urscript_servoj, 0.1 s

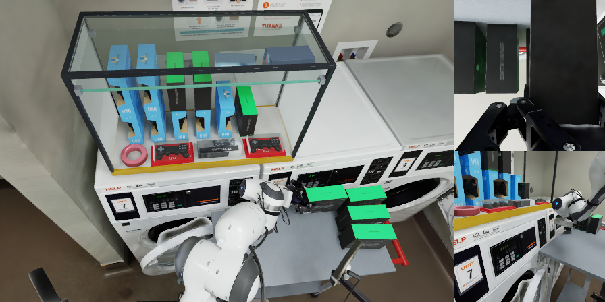R joints 1 19 -34 -115 -87 138 126, 528 -477 -59, 6 -92 -39, 100 6 0, 60. Camera 4 -12 1028, 58 -8 -81, -5 -100 7
servoj([0.0183, 0.3403, -0.5972, -2.0116, -1.5170, 2.4042, 2.1921])
rq_move(81)

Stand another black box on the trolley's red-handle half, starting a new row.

servoj([0.0190, 0.3355, -0.5967, -2.0186, -1.5070, 2.4023, 2.1881])
rq_move(195)
